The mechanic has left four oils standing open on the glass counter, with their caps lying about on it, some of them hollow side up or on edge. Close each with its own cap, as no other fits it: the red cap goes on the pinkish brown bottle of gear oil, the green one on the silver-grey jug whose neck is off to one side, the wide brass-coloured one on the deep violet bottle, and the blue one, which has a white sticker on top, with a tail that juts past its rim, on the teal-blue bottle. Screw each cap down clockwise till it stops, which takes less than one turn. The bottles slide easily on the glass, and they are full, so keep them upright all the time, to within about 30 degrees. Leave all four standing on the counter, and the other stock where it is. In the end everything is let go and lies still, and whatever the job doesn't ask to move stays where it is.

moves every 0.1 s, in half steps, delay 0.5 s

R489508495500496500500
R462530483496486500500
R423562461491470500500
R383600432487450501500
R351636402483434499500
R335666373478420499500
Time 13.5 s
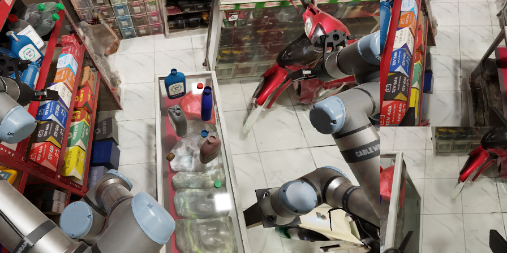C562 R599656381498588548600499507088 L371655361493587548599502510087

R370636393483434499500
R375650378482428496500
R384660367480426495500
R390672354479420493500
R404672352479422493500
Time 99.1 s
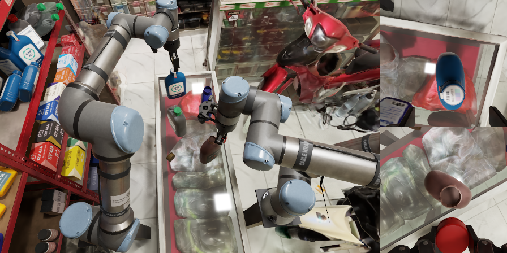C562 R526699342501600500542500591038 L477699439502600502474498597087

L571510367532484468500
L565512350531484466500
L560512332532484462500
L551514317531484461500
L542516304530486458500
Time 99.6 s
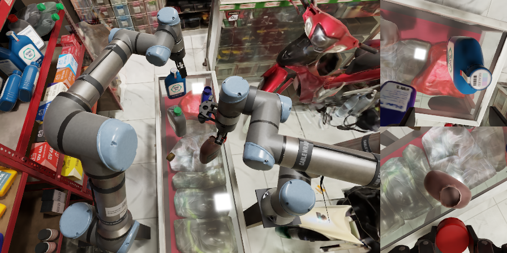C562 R526699342501600500542500591038 L486700430510598515467489594087

L533516295526488457500
L523518289524490456500
L512518288521492457500
L502518290521494459500
L494518298517494462500
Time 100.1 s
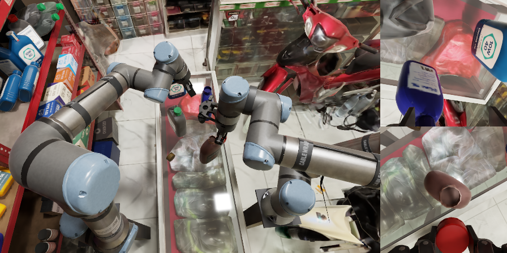C562 R526699342500600500542500591038 L495702408525591532457481588087

L488518313516496465500
L484516331512496468500
L483514352510498472500
L483512381508498477500
L487508411506500483500
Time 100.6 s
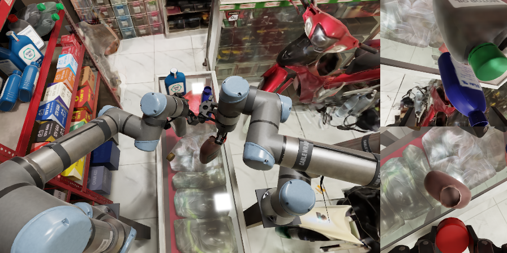C562 R526699342500600500542500591038 L499704377542579545448481583087

L490506443504500491500
L495504467
L497502483
L500500491
L500500496
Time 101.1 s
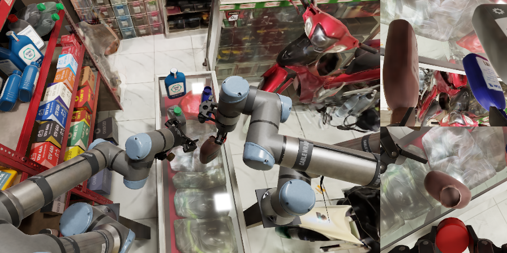C562 R526699342500600500542500591038 L497707353553568551443484581087

hold
hold
hold
L512526492495500498500
L540586470482500492500
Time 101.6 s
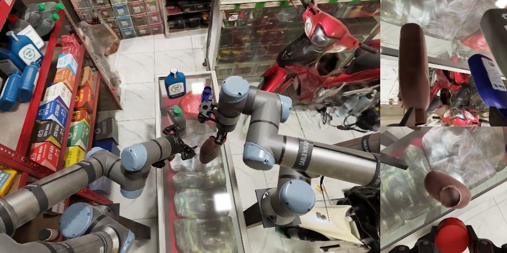C562 R526699342500600500542500591038 L496707347555566551443484581087

L564644441471498487500
L567658429468498488500
L551628440474498490500
L533586456483500494500
L518548475491500496500
L508524486
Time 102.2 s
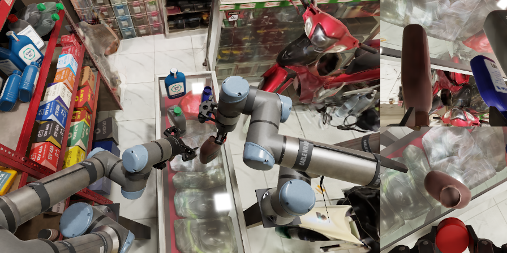C562 R526699342500600500542500591038 L498711346556566550443487581087

L505512494
L502506496
L501504498
hold
hold
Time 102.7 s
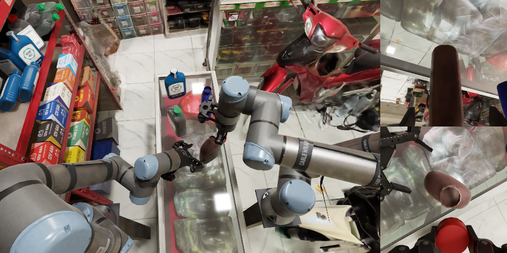C562 R526699342500600500542500591038 L505727338558569543442499581087

hold
hold
hold
R491506505 L505502504
R481512509 L507506508500502500500
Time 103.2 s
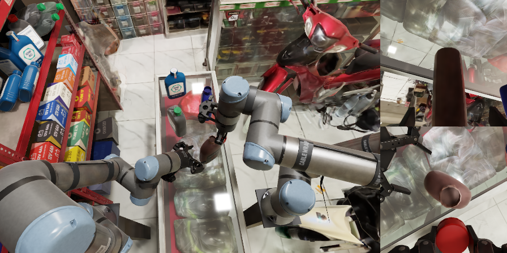C562 R526699342500600500542500591038 L505729337559569542442500581087

R472516514 L511508509
R466520518 L515512511500504500500
R461520518499502497490 L517514512
R461520520 L517514512500504500500
R461520518 L517514512
R467518516 L516512509500504500500
R475514513 L517512510
R483512508 L519514511
R491508505 L521516512
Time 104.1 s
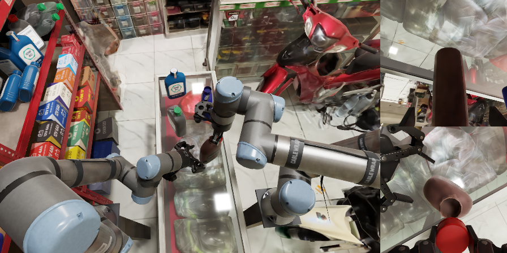C562 R522702344501600500542500591038 L507730338559569541443500582087

R494506504 L521516512
R497506503 L519516511
R499506502 L517514512
R500506500 L515512511
R502506501 L515512511
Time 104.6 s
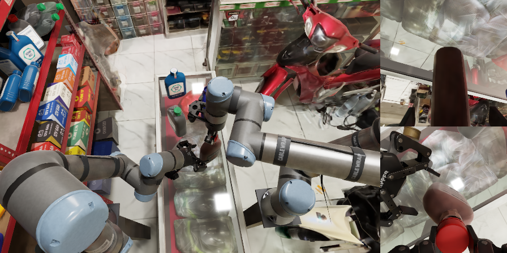C562 R518704346502600499542500591038 L509732340560569540444500583087

R502506501 L514510508
R500504500 L512510508
R500504500 L512508508
R500504500 L510508507
R500504500 L510506507
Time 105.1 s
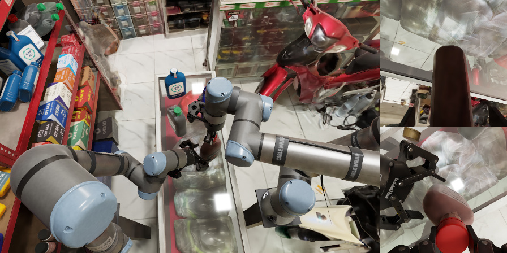C562 R517705346502600499542500591038 L512735342560569540445500583087

L508506506
L508506506
R500504500 L505504502
R500506500 L504502502
R500506500
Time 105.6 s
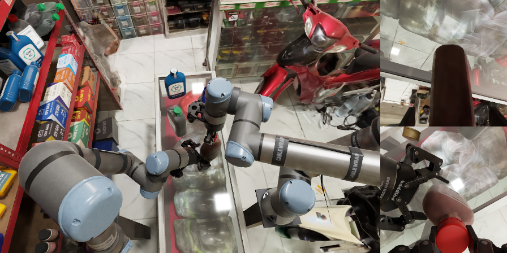C562 R517706346502600499542500591038 L513736343560569540445500583087

R500506500
R500506500
R500508500
R500508500
R499508502
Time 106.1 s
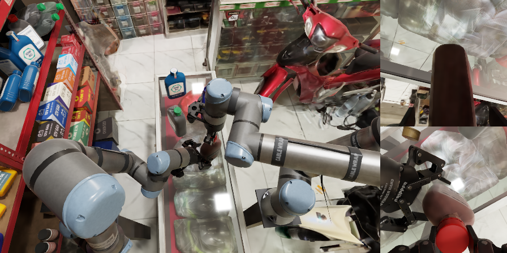C562 R517706346502600499542500591038 L514737343560569540445500583087

R499506502
R499504502
hold
hold
hold
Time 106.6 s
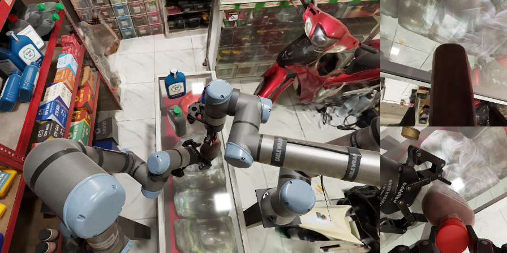C562 R517708346502600499542500591038 L514737343560569540445500583087

hold
R500500500500498500514
R500500500500500500508
R500500500500500500508 L500500500500500500460
R500500500500500500508 L500500500500500500460
R501502498500500500506 L500500500500500500460
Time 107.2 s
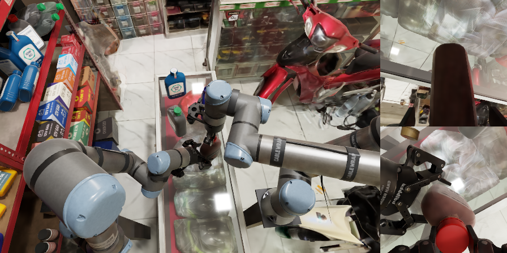C562 R517708346502600499542500591038 L514737343560569540445500583087

R503504499
R503506499 L500500500500500500460
R501506498 L500500500500500500460
R500506500501500503500 L500502500500500500460
R500506500 L500502500500500500460
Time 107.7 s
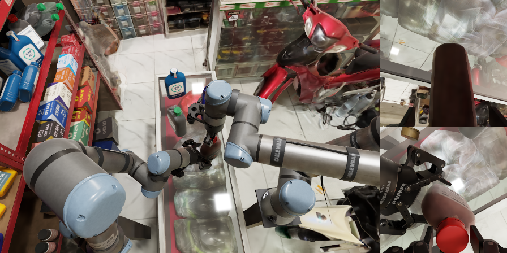C562 R517708346502600499542500591047 L514737343560569540445500583082

R500506500 L500502500500500500460
R500506500
R500504500
hold
hold
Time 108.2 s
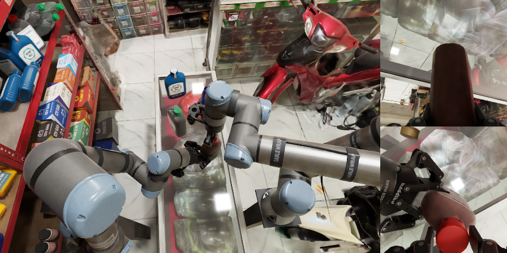C562 R517709346502600499542500591046 L514737343560569540445500583050

hold
hold
R503500499502500501460
R505500498502500501460
R505500498502500501460
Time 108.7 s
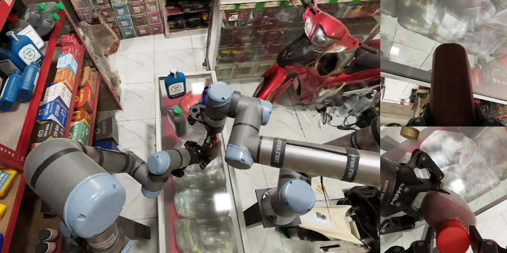C562 R517710346501600500542500591046 L514737343560569540445500583050

hold
R501498498500500500462
R501498498498540499462
R501498498498580499462
R501500498498616499490
R500500500500642500490
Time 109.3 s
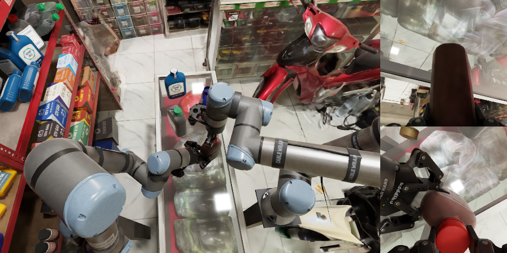C562 R518710346500600500542500591039 L514737343560569540445500583050

R500500500500614500490
R500500500500582500490
R500500500500548500514
R500500500500528500507
R500500500500514500507
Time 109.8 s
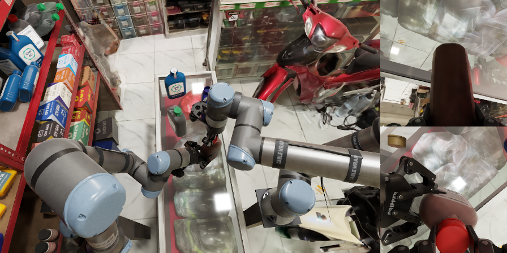C562 R518710346500600500565500576039 L514737343560569540445500583050

R500500500500508500507
R500500500500504500505
hold
hold
hold
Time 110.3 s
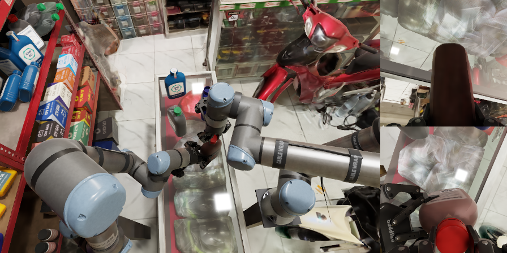C562 R518710346500600500590500543040 L514737343560569540445500583050

R498500499500498500460
R498498499500498500460
R498498499500498500460
hold
R498498499500540500462
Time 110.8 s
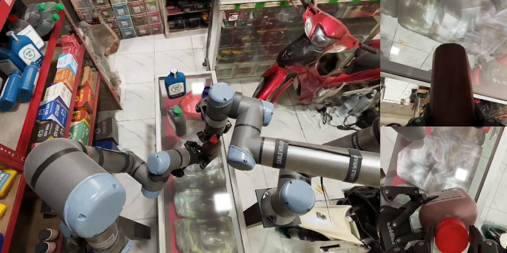C562 R518710346500600500592500540046 L514737343560569540445500583050

R498498499500580500462
R500498500500618500462
R500498500500642500490
R500498500499616502490
R500500500500582500490
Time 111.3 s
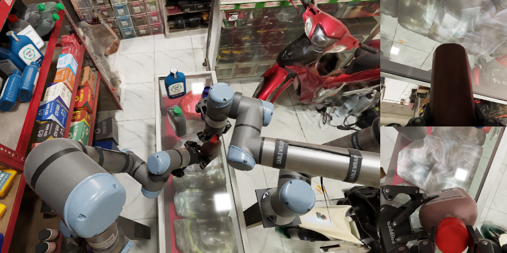C562 R518710346500600500591500541039 L514737343560569540445500583050

R500500500500550500514
R500500500500528500507
R500500500500516500507
R500500500500508500507
R500500500500504500505
